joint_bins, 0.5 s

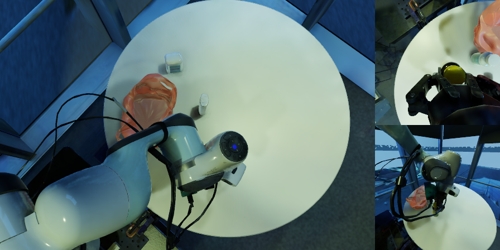R joints -13 9 -7 -134 6 129 12, 433 -146 141, -17 12 -98, 58 82 0, 50. Camera 334 -189 1182, 18 15 -97, 65 -76 0

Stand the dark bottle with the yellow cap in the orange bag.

142 115 141 128 135 117 162 27
